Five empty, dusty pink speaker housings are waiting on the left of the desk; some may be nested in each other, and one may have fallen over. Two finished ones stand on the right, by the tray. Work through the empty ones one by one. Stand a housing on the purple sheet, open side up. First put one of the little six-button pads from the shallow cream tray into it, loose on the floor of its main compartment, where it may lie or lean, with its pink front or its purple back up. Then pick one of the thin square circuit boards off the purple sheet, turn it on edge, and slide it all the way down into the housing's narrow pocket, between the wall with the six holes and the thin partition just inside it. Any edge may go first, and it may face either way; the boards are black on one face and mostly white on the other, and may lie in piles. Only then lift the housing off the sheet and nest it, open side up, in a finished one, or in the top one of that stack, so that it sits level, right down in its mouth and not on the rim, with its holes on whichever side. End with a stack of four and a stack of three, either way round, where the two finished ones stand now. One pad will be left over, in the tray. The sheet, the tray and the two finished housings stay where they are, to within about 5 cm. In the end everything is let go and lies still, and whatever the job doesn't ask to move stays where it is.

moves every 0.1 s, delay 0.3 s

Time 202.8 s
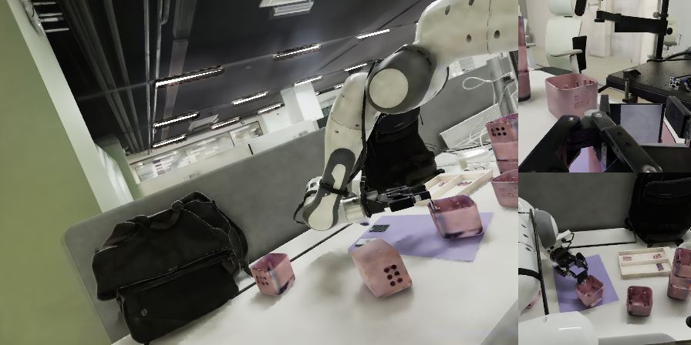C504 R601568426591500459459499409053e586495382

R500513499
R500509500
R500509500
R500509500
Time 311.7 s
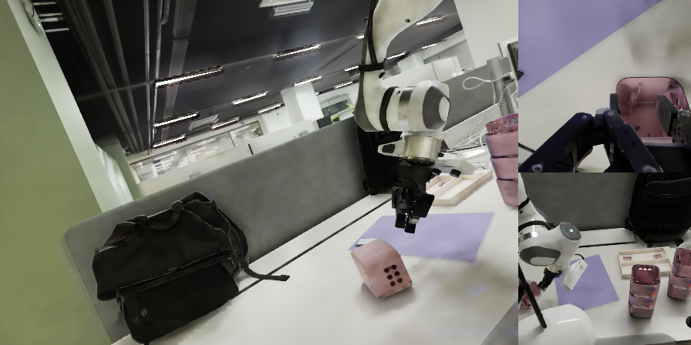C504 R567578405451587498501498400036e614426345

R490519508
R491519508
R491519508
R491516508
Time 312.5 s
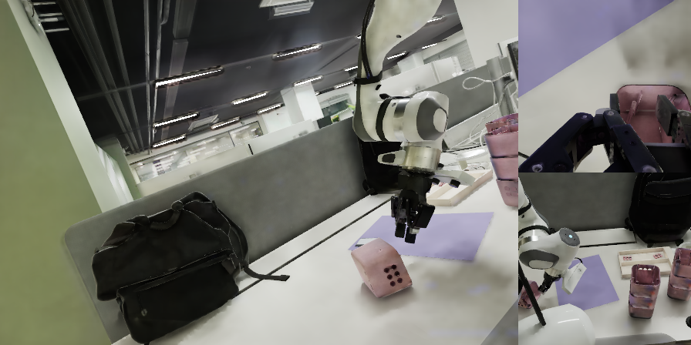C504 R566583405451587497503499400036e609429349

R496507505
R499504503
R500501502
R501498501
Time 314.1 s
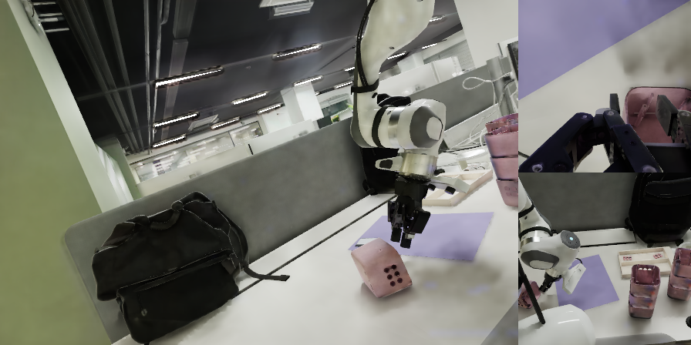C504 R563586408449586498503500400036e606432352

R502500498
hold
hold
hold
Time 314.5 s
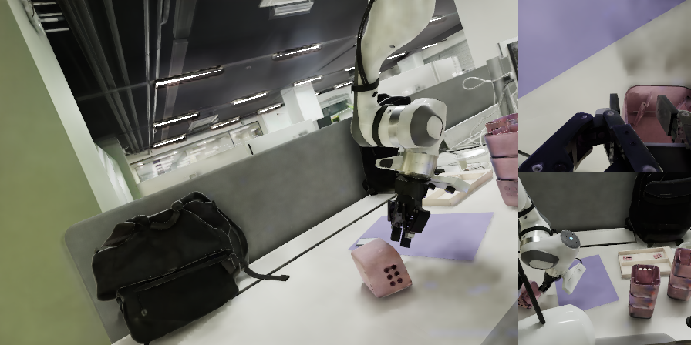C504 R563586407449586498503500400036e606432351

hold
R495502501500498500500
R490503503500496500500
R484505504500495500500
R479508506500493500500
R478511506500494499500
R479516506499495498500
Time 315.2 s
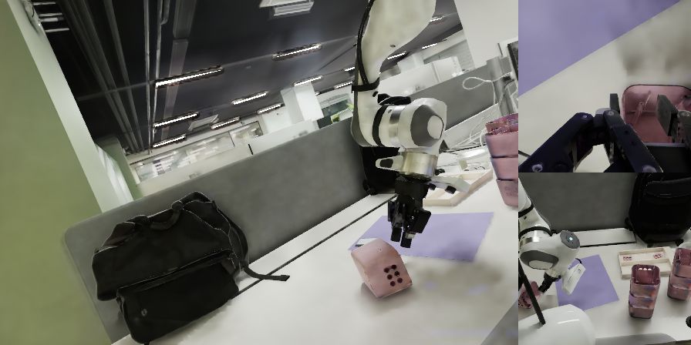C504 R562586407449586498504500400036e606432351

R480520505499497498500
R481524504499498497500
R482525505499498497500
R482525505499499497500
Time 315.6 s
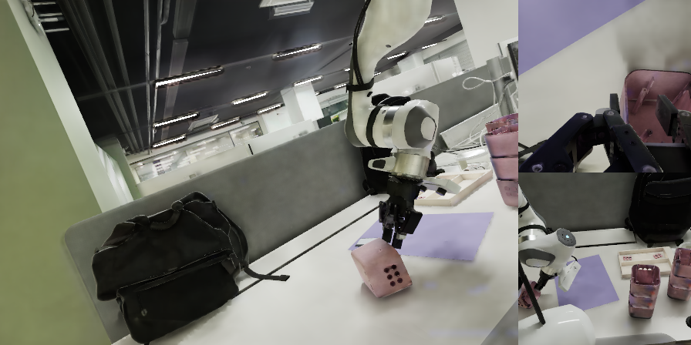C504 R557584407447585497508501400036e605432351

R484522506499500497494
R487519506499501497494
R491517506499501497464
R493515507499501497469
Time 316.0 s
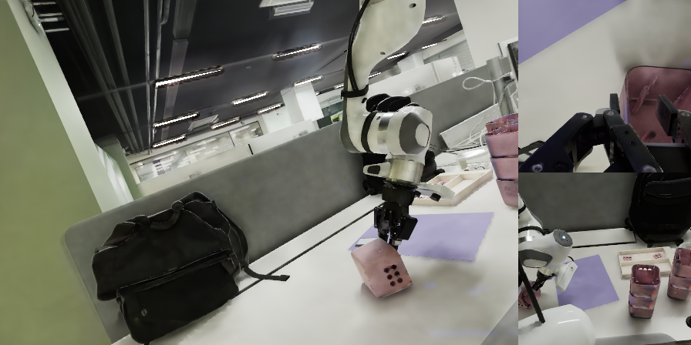C504 R553587406447585495510500401036e603434353

R495514506499502497470
R495514506499502497484
R496515505499501497500
R496514505
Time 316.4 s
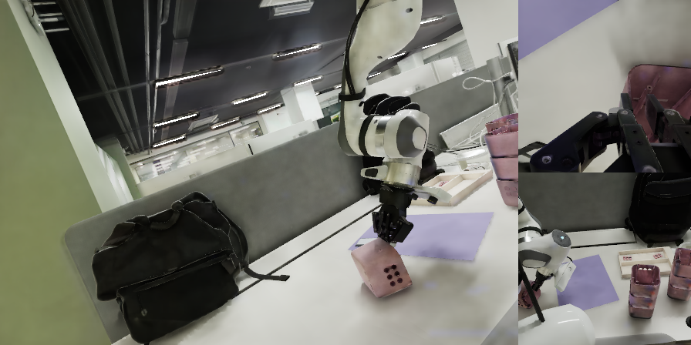C504 R551588407447585494511500401009e602435353

R498514503
R499514501
R501514500
R502514499
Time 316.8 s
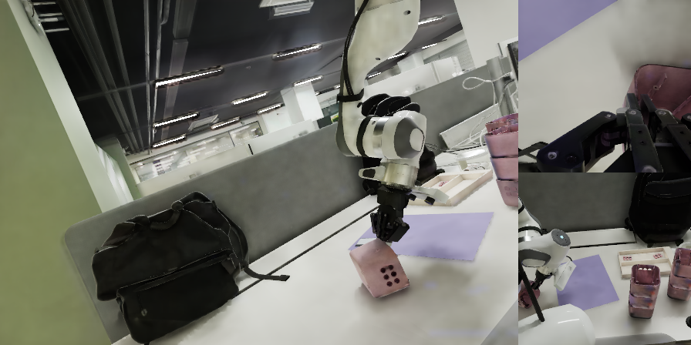C504 R550588408447585495509500400004e601435354

R502513499
R502505499
R502497499
R507483500497502495496
R513469501494505493496
R522468502491510489496
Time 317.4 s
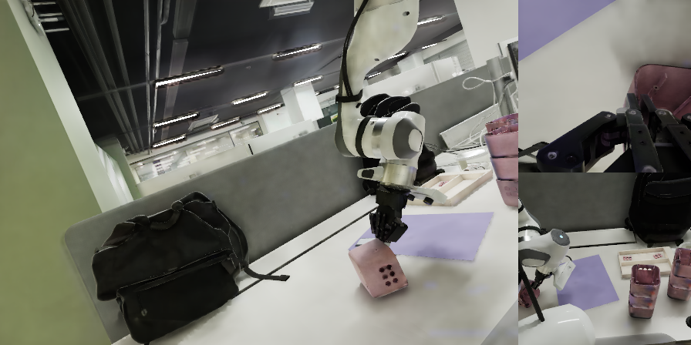C504 R550588408447585495509500400004e601435354

R527469503489514488496
R532474500487516488496
R536479497485516487496
R537482495484517487496
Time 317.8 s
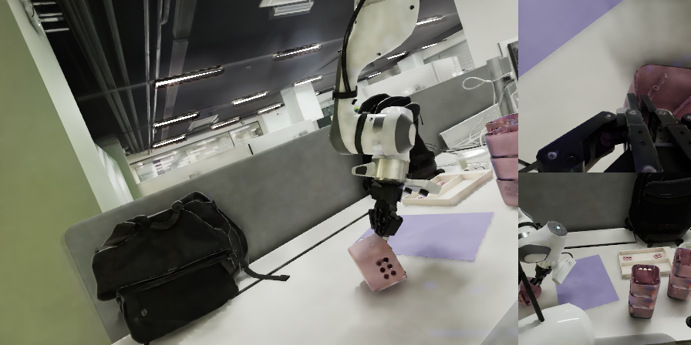C504 R552585410455589492502492400003e602434352

R536483494483517487496
R535483495483517487496
R533483496484517487496
R531483499484517487496
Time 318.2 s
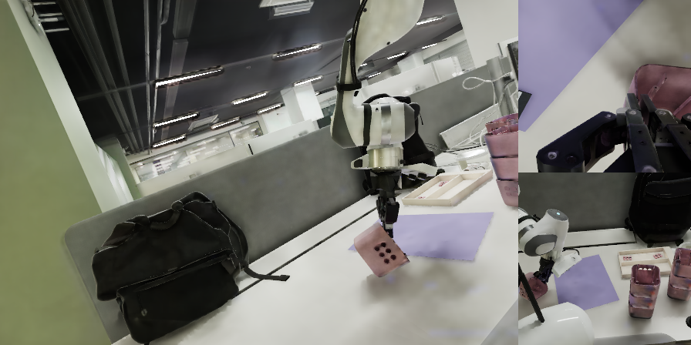C504 R561582413467593486482480404003e605432350

R531483500484517487496
R531484501483517487496
R532486502483517486496
R534488503483516485496
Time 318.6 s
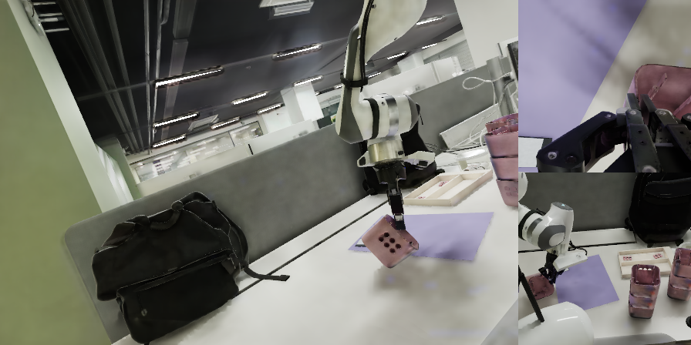C504 R570579413477595477460469414003e606431351

R535491505483516484496
R536493506483516484496
R537494507482517483496
R539494508482517483496
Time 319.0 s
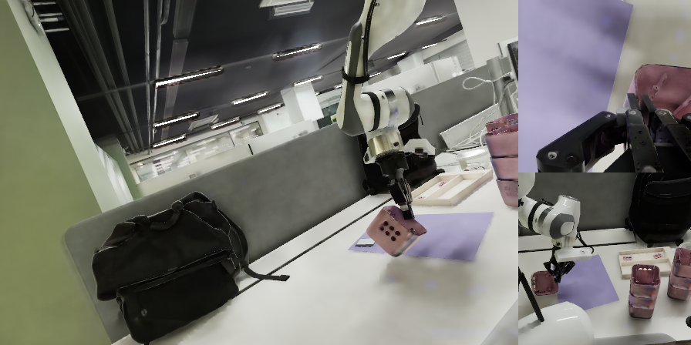C504 R578575414484592465441463428003e607432353

R539494508482517483496
R540493508482516483496
R540492508482516483496
R540491508482516483496
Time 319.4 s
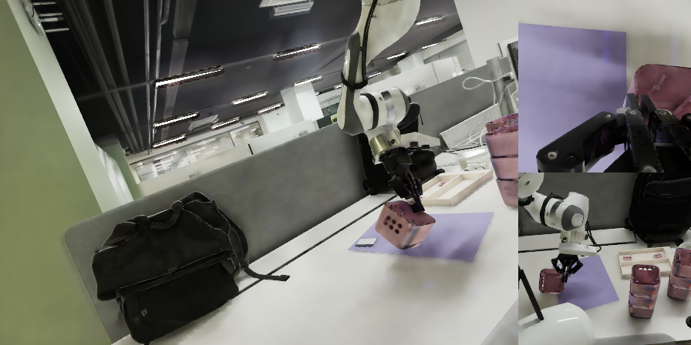C504 R586574415489587453424462447003e605436358

R539490508482516483496
R540490508481517483496
R540489508481517483496
R541489508481516483496
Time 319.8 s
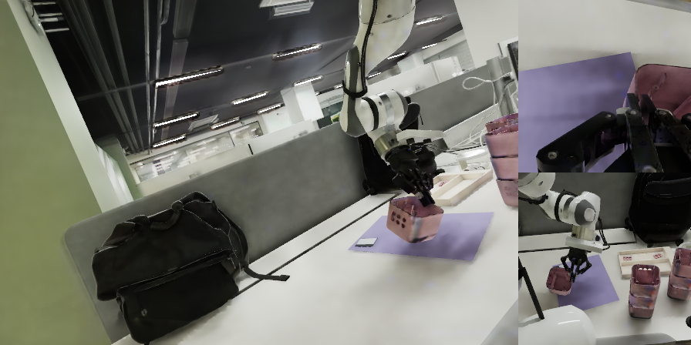C504 R595573417492580440411468468003e603442365

R541489508481516483496
R540490507482516483496
R538490507482515483496
R531502505486511487496
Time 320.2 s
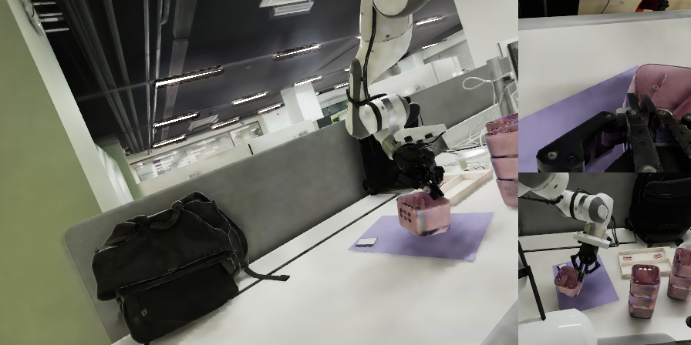C504 R603571419491570429403478491003e603449373

R523511504490507491496
R516514501494503495496
R509514499495502497496
R505511499496501499496
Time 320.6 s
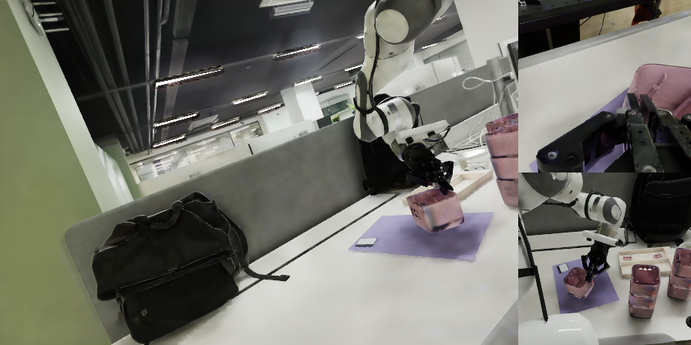C504 R612572421489561421401492508003e605458381

R503506501497502500496
R504504502
R505503502
R505501502
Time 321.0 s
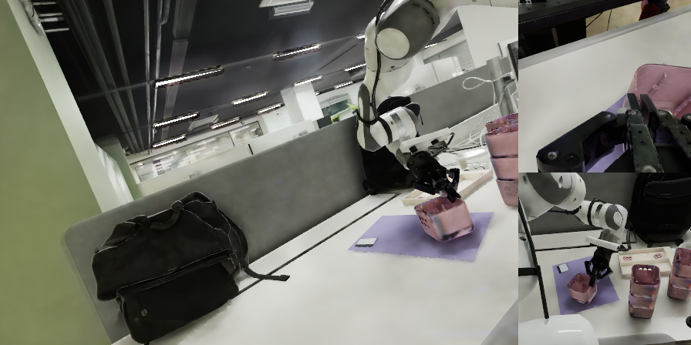C504 R614578420491558419400496508003e604463384

R504502501
R504504501
R504506500
R504507500
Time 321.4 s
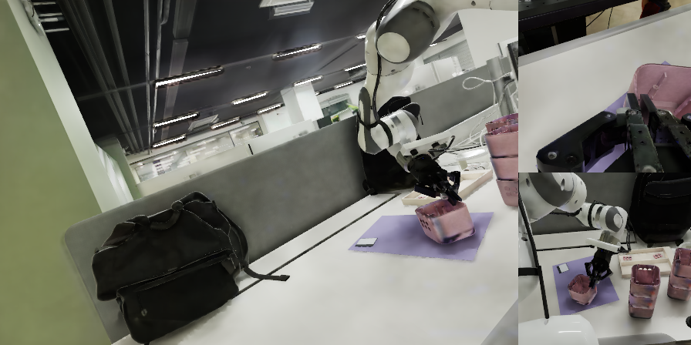C504 R614580420491558419400496508003e604465385

R504507499
R504507498
R503506499500502500532
R503505499500502500532
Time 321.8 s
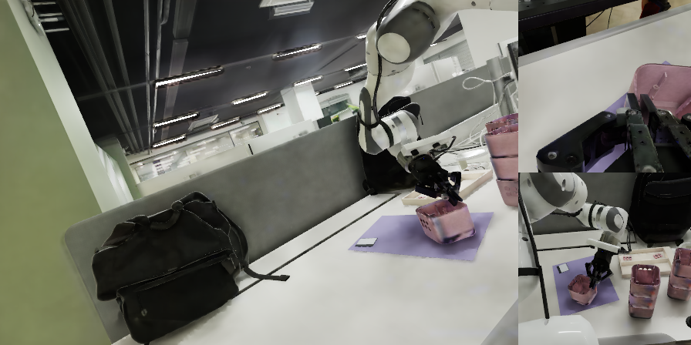C504 R614580420490557419400496508003e605465385

R502505499500502500532
R503502498499502500522
R504499498499502500510
R504497499
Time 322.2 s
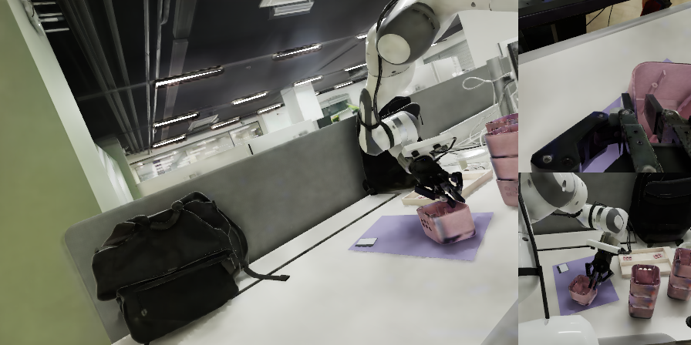C504 R614582420491558419400496508020e605466386

R503497500
R502497499
R500497499
R498497498
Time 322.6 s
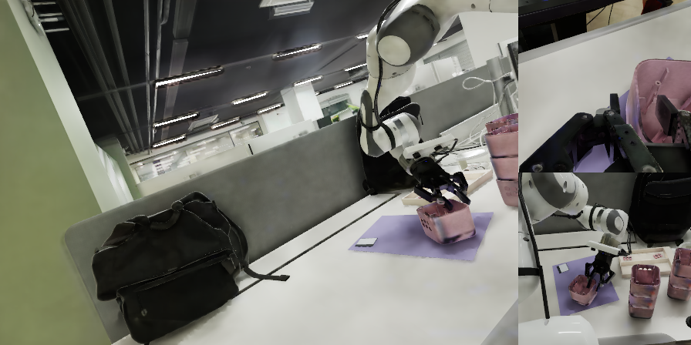C504 R615583420490558419400496509036e605466386

R497497498
R497496498
R498496499
R499496499
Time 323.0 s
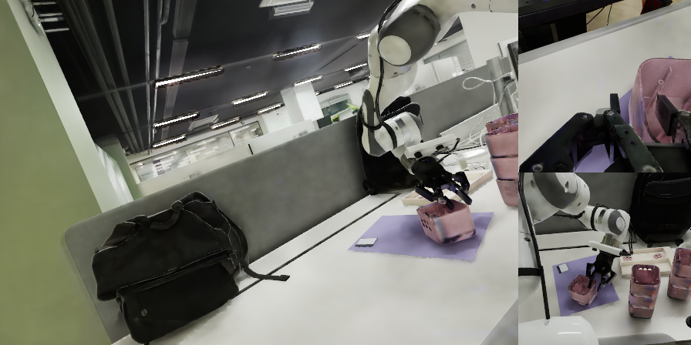C504 R616583420489557419401496510036e606466386

R500496500
R500497500
hold
hold
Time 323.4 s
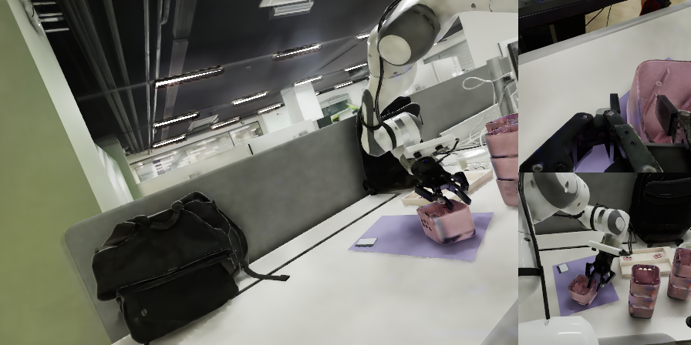C504 R615583420489557419401496510036e606466386

R502500499
R502501498
R502501498
R502501498
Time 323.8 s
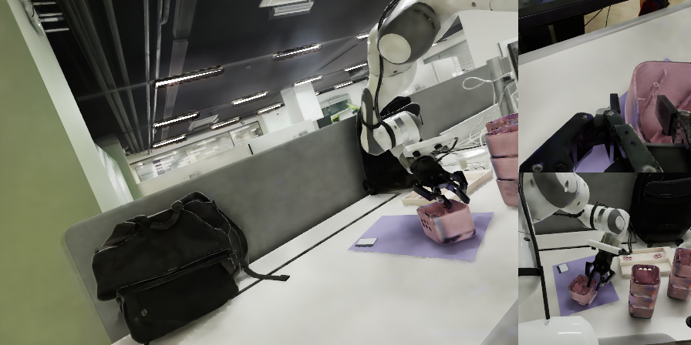C504 R615582420489557419401495510036e606466386

R502501499
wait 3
R501493500
R501485500
R501471500
R502460500
R504461509503492503500
R505468518506486506500
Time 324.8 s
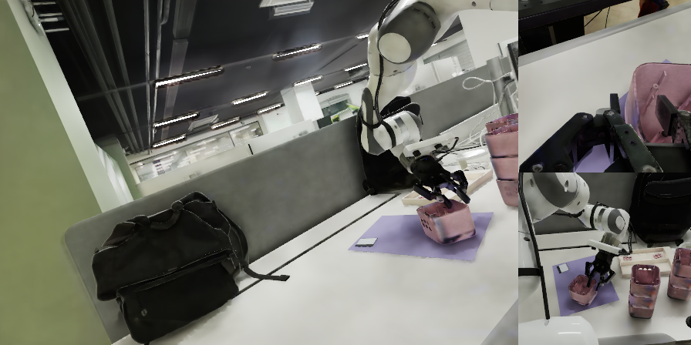C504 R615581420489557419401495510036e606465386

R506483526508480509500
R507496531508476511500
R507506536509474511500
R508512539509473511500
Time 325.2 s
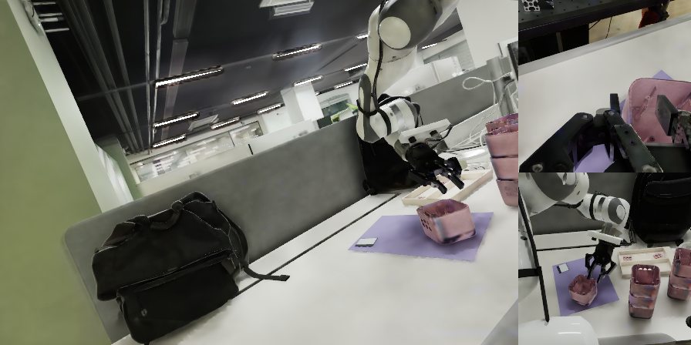C504 R616570423492559420400492504036e607459383

R509514541509473511500
R510514543509473512500
R511515543508473512500
R511516544508473511500
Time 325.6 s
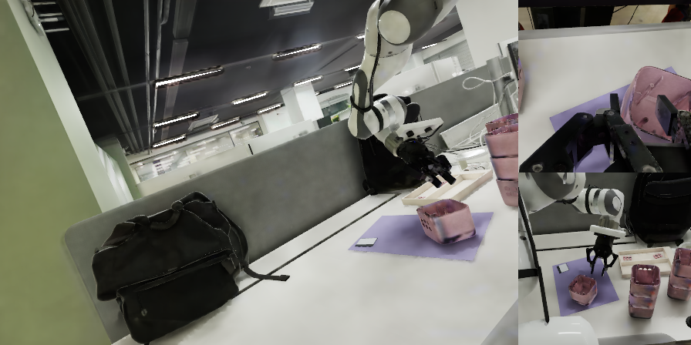C504 R617569431503567425404482480036e608458383

R510516544508473511500
R510517544508473511500
R509516544508473511500
R509516544508473511500
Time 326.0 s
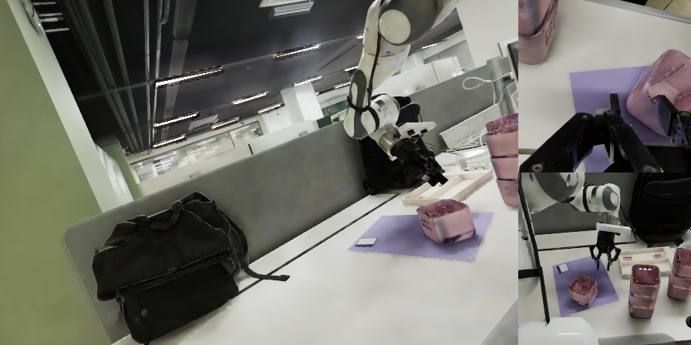C504 R620571441512574434414474455036e608458383

R509515543508473511500
R509515543508473511500
R508514543508473511500
R508514542509473511500
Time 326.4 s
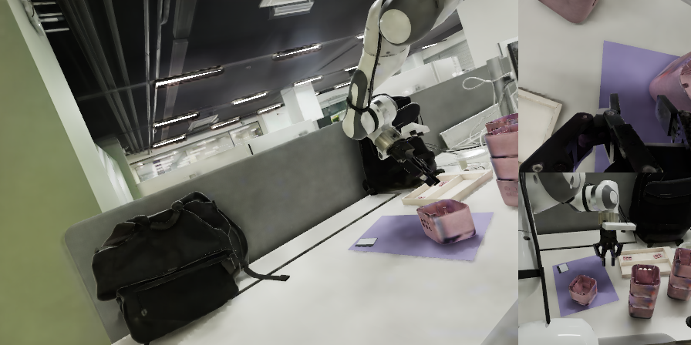C504 R622574452518582446431471433036e609459384

R507513542509473511500
R507512541508474511500
R507511539508474511500
R507511538508474511500
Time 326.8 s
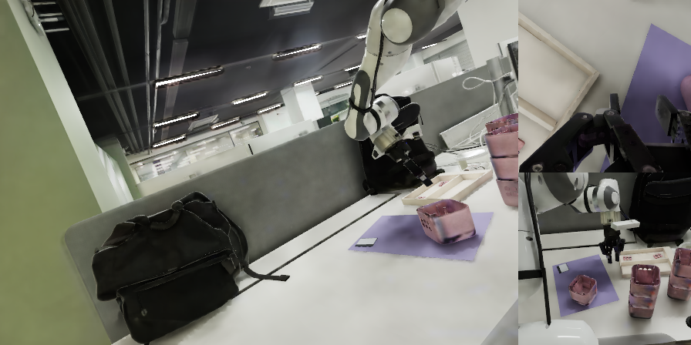C504 R624577463520589459454472416036e611459385

R507510538508473511500
R507510538508473511500
R507511537508473511500
R507511537509473511500
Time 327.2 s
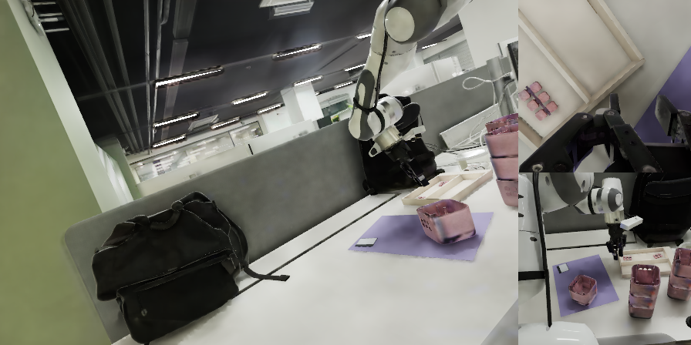C504 R626580474518594473479477405036e614459386

R506512537509473511500
R506512536508474511500
R504511526505481508500
R502513525505483507500
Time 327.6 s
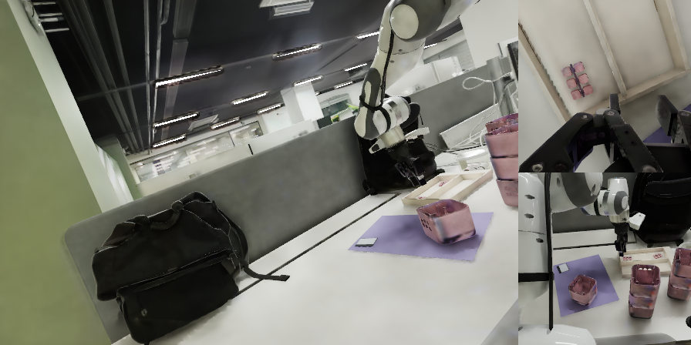C504 R628581484512598486506485401036e619460388

R500513526505484507500
R499515527505484507500
R499515524504488506500
R499517520503492505500
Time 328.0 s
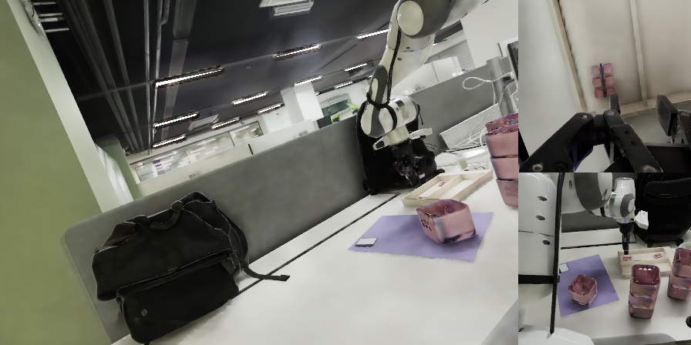C504 R630582491506600494525493403036e624460389

R498519516502495504500
R496520513501496503500
R496521512501496503500
R496521512501496503500
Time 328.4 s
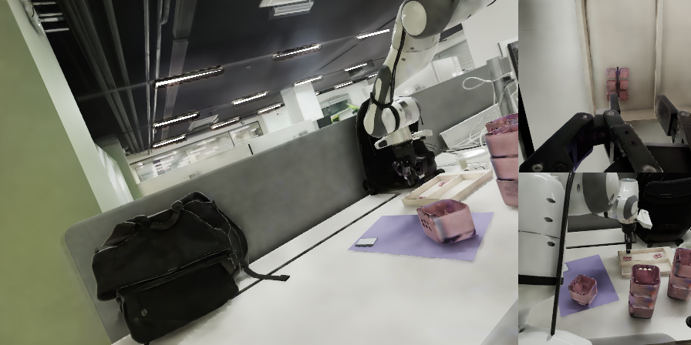C504 R631583494503600498535497406036e627461390

R497521513501497503500
R497518512501497503500
R497515512501498503500
R497512511501498503500
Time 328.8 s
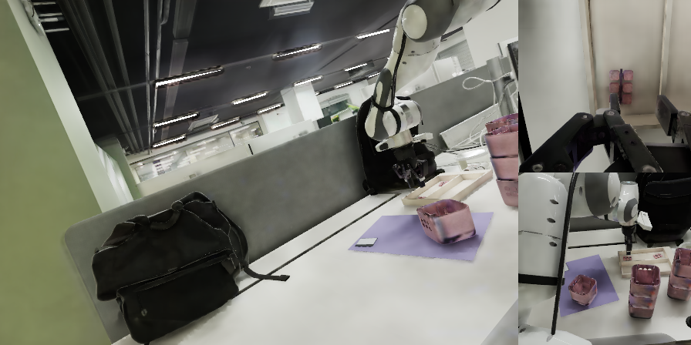C504 R631586495503600499537498407036e627463391

R497510510500498503500
R497510510500498503500
R497510510500498503500
R498510508
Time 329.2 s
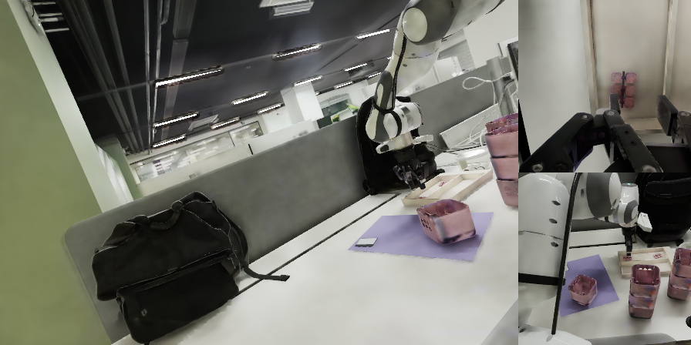C504 R631588495503600499537498407036e628464392

R498507507
R499503504
R498499502
R499496500
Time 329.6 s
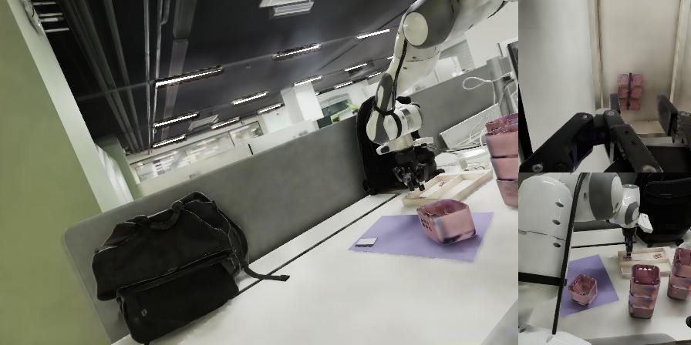C504 R630590497501600500538499408036e628467393

R499496498
R500497497
R500498497
R500498496
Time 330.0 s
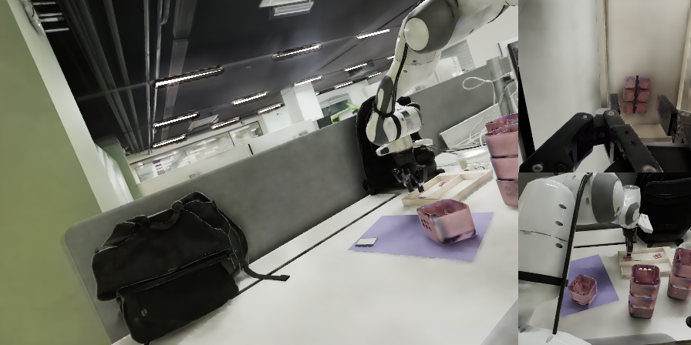C504 R630591499500600499539500408036e628469394

R500498497
R500498497
R500498497
R500498497
R500498497
R500498497
R500499497
R500499497
R500500497
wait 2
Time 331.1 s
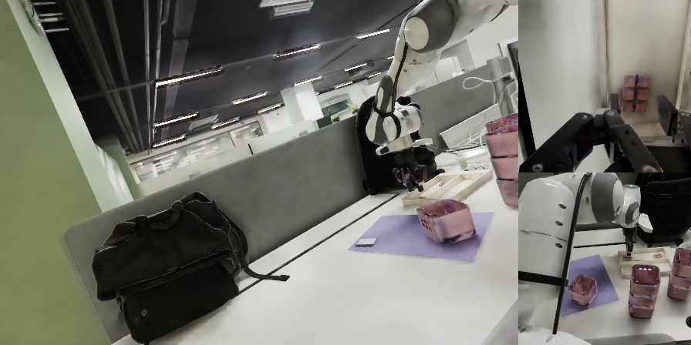C504 R630591498500600499539499408036e628468394

hold
hold
hold
R502505504
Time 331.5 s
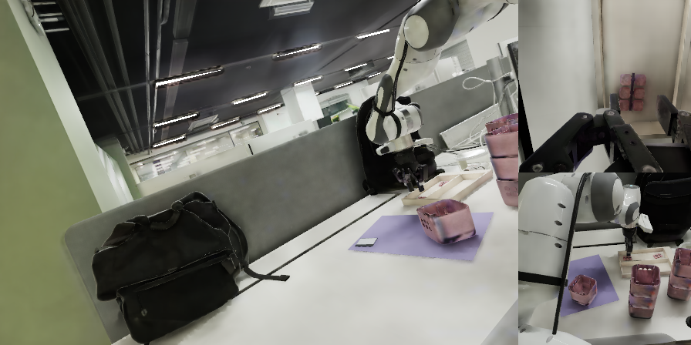C504 R630590497500600499539499408036e628468394

R503509506501502499500
R503514506
R503519506
R503523506501502499506
R503525506501502500506
R502523506501502500506
R502521507
R501517507
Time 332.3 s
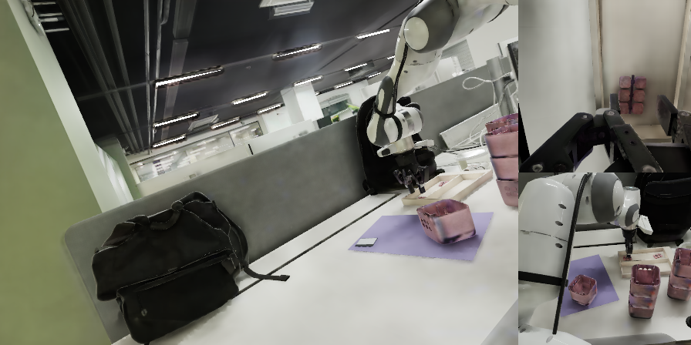C504 R630593497500600499539499408038e628469394

R501515507
R501512507
R501510508
R501509508
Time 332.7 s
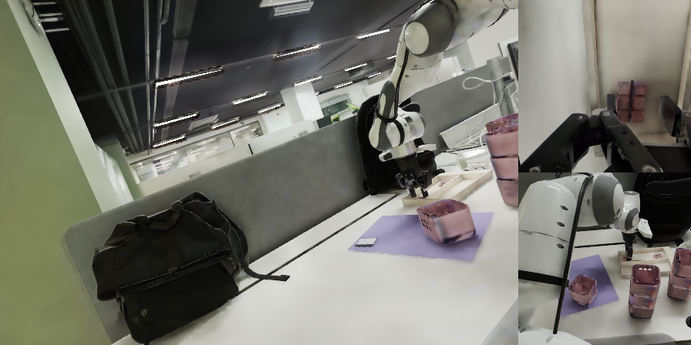C504 R631597496501600499539498408042e628471395

R501508508
R501508508
R501508508
R501508508
R501506507
R500504506
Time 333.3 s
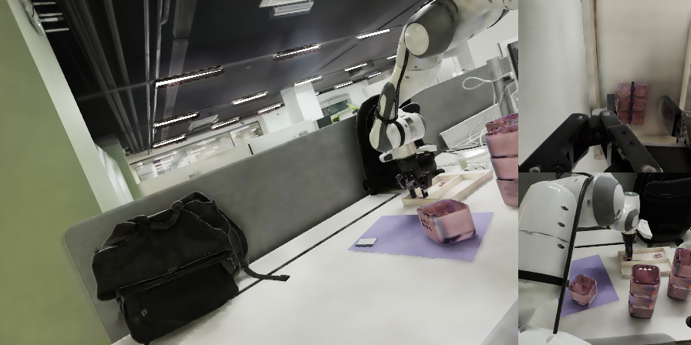C504 R631598496501600499538499408042e628471395

R500501503501500500493
R499501499500500500493
R499501496500500500488
R500502493499500500495
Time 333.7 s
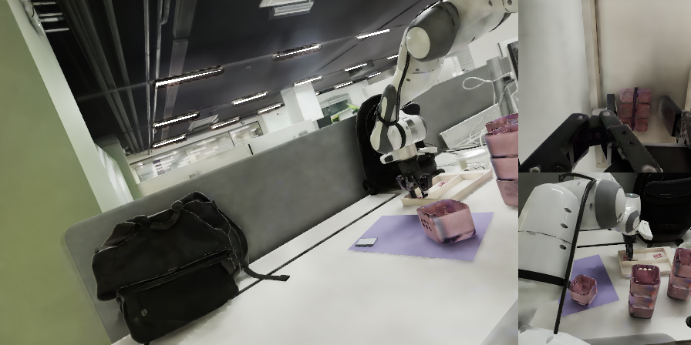C504 R631600498500600500537500407042e629473396

R500502493499500500490
R500503492499500500495
R500503492499500500470
R499503492499500500472
